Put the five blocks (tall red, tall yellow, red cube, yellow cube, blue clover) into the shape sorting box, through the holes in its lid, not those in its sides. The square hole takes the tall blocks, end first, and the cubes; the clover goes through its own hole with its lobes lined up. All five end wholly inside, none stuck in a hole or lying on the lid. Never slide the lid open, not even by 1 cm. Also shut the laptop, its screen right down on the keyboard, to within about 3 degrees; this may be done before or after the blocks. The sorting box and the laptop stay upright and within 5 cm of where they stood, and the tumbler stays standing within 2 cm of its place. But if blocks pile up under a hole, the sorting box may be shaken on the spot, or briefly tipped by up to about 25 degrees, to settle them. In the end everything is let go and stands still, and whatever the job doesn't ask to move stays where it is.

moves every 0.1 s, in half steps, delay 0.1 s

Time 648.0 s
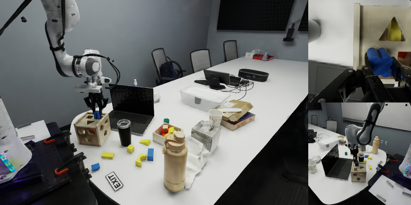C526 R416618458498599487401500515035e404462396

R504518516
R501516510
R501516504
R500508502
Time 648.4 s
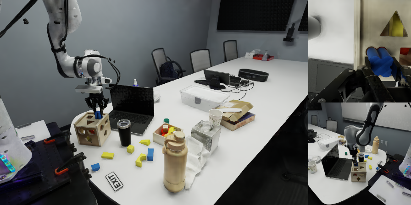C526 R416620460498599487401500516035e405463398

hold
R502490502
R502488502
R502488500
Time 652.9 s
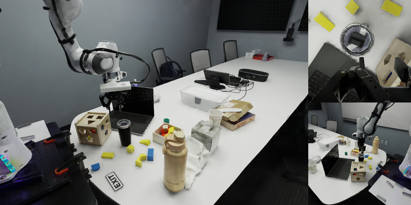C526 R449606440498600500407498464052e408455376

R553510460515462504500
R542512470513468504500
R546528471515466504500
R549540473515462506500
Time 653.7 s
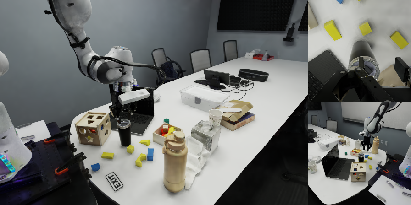C526 R462612425492600506425498434057e418459366

R539576503516466510500
R535588505516462510500
R529578508513466508500
R523590507511466508500
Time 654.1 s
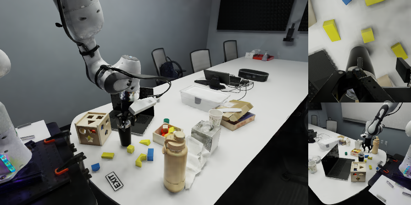C526 R466621423487599509437499422057e427466362

R519594507509468509500e574586496
R515592508507468509500
R512586510507474507500
R508578511505478505500
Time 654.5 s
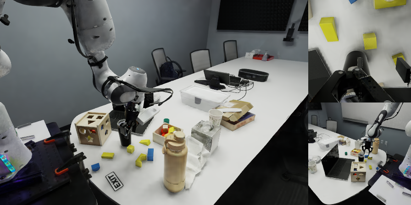C526 R467631422481598511448500414057e435475361

R506568511503482504500
R505558509500484502500
R505550509500488502500
R507542507500490502500
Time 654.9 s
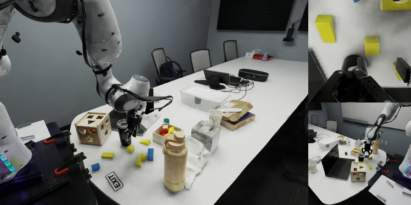C526 R466637423479597511454500411057e440481361

R507538505500492500500
R505538503500492500500
R503540504500492500500
R503540506500492500500
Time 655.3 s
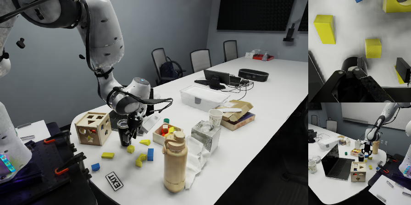C526 R466640423478597511456500410057e441483361

R503534506500494500500
R505530507
R507524505
R507522505
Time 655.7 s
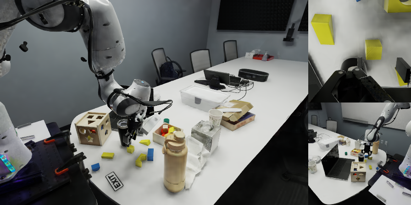C526 R466641423478597511456500410057e442485362

R507522503
R505522503
R503520504
R503514504
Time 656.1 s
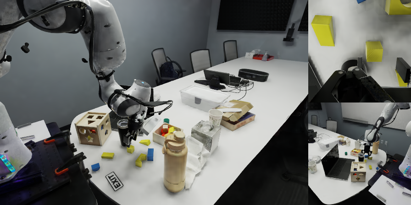C526 R467643423478597510458499409057e443486362

R503508504
R502502502
hold
hold
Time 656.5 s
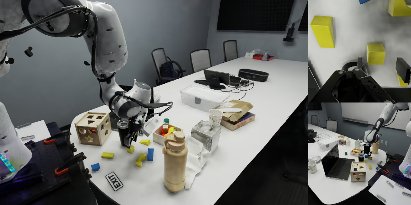C526 R467645423478597510458499409057e443487363

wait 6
R498496498
R498496498
R498498498
R498498498
R498498498
R498498498
R498496498
R498502498
R496506499500498500500
R494516501
R492524503500496500500
R493532505
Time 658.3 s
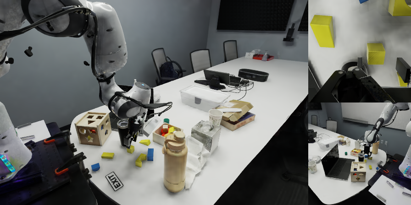C526 R466645423478597510459500409057e443488363

R491536507
R493536509
R495536509
R499536510
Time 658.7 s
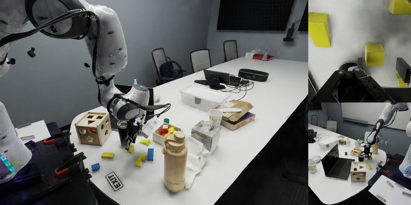C526 R464648423478597509460500408057e444489364

R501534510
R504532512
R506532513
R508528513
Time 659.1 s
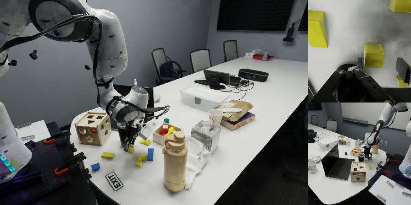C526 R463650423478597510460500408057e445490365

R508524513
R510522511
R510520511
R510518511
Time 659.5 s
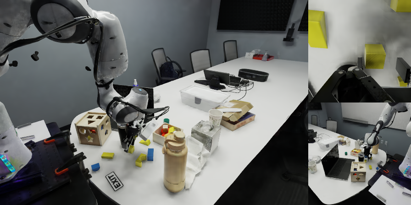C526 R463651423478597510460500408057e445491365

R510518511
R507518509
R505514505
R503508504
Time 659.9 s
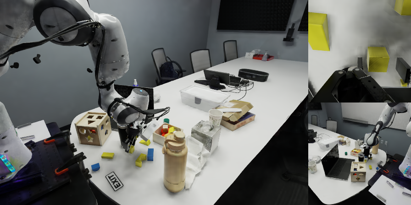C526 R464653424478597510460500408057e446493366

hold
hold
R500496498
R498494498
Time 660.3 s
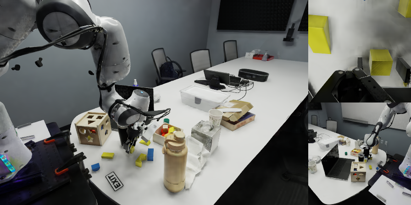C526 R465653425478597510460500409057e446494366

R497494496
R497496496
R497496496
R497496496
R497496496
R497496496
R497496496
R497496496
R497496496
R497496496
R497496496
R495496497
R498496498
R498498498
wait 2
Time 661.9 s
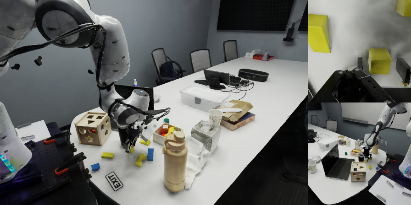C526 R465653424478597510460500408057e446494366

hold
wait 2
R500500500500500500460
R500500500500500500460
R500500500500500500460
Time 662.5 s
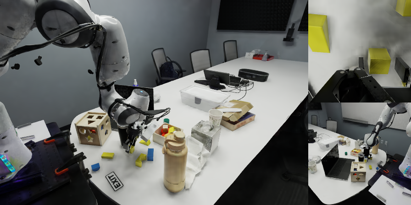C526 R464653424478597510460500408044e446494366

R500500500500500500460
R500500500500500500465
R500500502500500500471
R500500502500500500471
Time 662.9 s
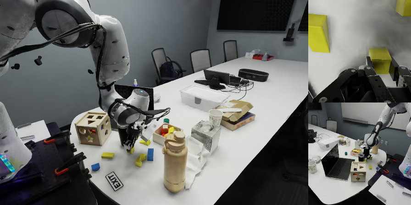C526 R464653424478597510460500408030e446493366

R500500502500500500471
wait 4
R500490498
R501480496
R496452486500508500490
R491426479500516500490
R475398469502528502490
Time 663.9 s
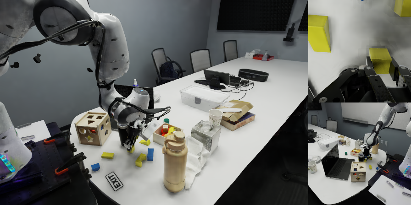C526 R465648424479597510456500410030e443488364

R462380461502538502490
R446372461502546502490
R433372467502550500490
R421378483502552498490
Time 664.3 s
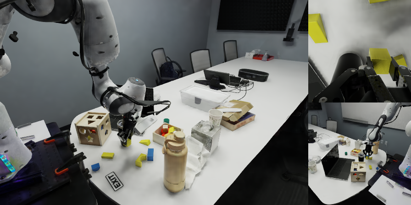C526 R459634420479597514440498420030e436476359

R415386496501552496490
R411398515501554494490
R413406527501554492490
R422422537501550492490
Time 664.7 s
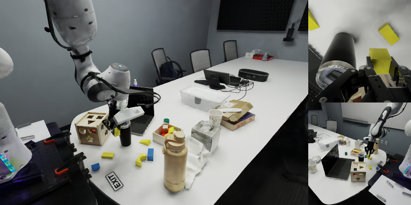C526 R445619423482596519421497439030e423463359

R431436542501548492490
R451450537501540492490
R458460544501540492490
R461466554501540492490
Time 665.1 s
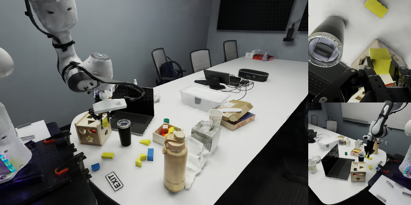C526 R433612429486597521410496456030e413455363

R466470557503536492490
R463474566503536492490
R462476572503538492490
R465480568503536492490
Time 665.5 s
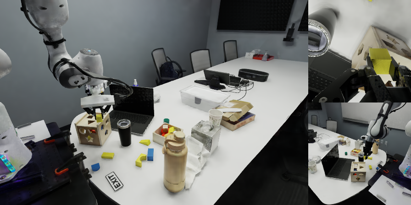C526 R424610437490597521404496473030e406453370

R463484570505538489490
R464488572505540489490
R467492565505538491490
R461498568505536493490
